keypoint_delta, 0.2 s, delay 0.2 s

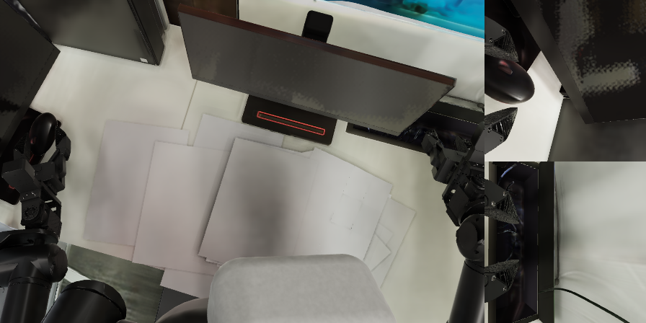R 455 1014 278, 19 71 68, 96 0 -27, 51. L -472 1067 304, -23 37 90, 97 0 25, 64. Camera 1129, 0 98 21, 100 0 0

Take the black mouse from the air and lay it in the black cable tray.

R489490477495499501507499498 L518485491489498497524498510
